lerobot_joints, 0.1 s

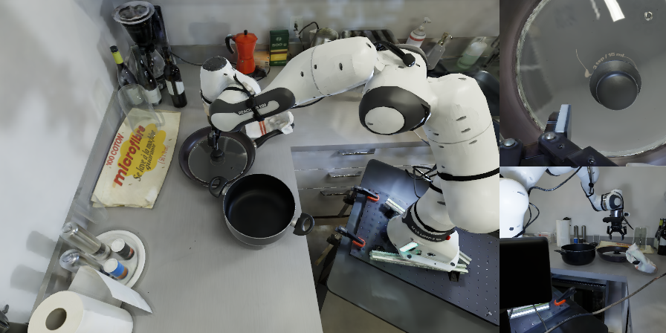R joints 4 39 -4 -86 1 129 -7, 732 14 145, 6 -2 -100, -14 99 -3, 88. Camera 319 554 921, 27 -51 -82, -89 -47 0
{"j1.pos": 4.4, "j2.pos": 39.3, "j3.pos": -3.9, "j4.pos": -85.5, "j5.pos": 0.6, "j6.pos": 129.5, "j7.pos": -7.1, "grip.pos": 99}

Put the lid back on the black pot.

{"j1.pos": 3.7, "j2.pos": 43.0, "j3.pos": -3.4, "j4.pos": -81.0, "j5.pos": 2.4, "j6.pos": 128.9, "j7.pos": -5.6, "grip.pos": 100}
